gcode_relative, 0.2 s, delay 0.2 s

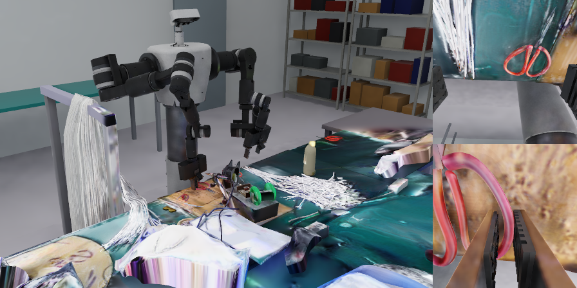R 246 -119 17, 1 8 -100, 5 -100 -8, 11. L 334 175 137, -29 -1 -96, 7 -100 -1, 80. Camera 1668 -1248 894, -70 62 -34, 66 75 0

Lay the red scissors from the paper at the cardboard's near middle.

T1 G91 G1 X0.6 Y-0.1 Z0.0 A0.1 B0.0 C0.1 S25.6
